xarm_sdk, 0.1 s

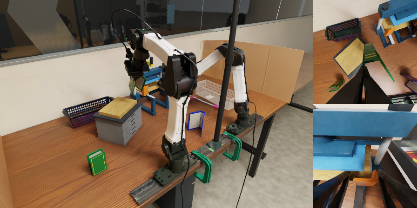R 503 -95 165, 90 9 -42, 10 -100 0, 58. L 349 212 311, 52 -4 -86, -24 -97 -10, 3. Camera -414 679 646, 69 -55 -47, -62 -78 -1
right.set_servo_cartesian([502.9, -95.3, 164.6, -179.4, -65.2, 5.0])
right.set_gripper_position(532)
left.set_servo_cartesian([348.6, 212.2, 310.8, -173.5, -30.5, -17.2])
left.set_gripper_position(28)

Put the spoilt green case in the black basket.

right.set_servo_cartesian([503.1, -95.1, 164.7, -179.2, -65.2, 4.8])
left.set_servo_cartesian([377.4, 228.7, 332.0, -164.7, -32.3, -28.9])
left.set_gripper_position(0)
